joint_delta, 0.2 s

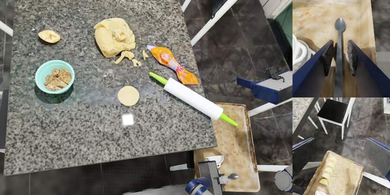R joints -64 97 107 -118 7 106 -28, 561 -291 62, 63 16 -76, 25 -97 0, 84. L joints -84 -125 145 -53 -5 43 43, 221 -236 -251, -2 -70 -71, -100 4 -1, 24. Camera 290 222 695, 34 -18 -92, -15 -98 13

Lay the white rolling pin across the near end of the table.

R503500498501497500501499 L511504510462510526489501
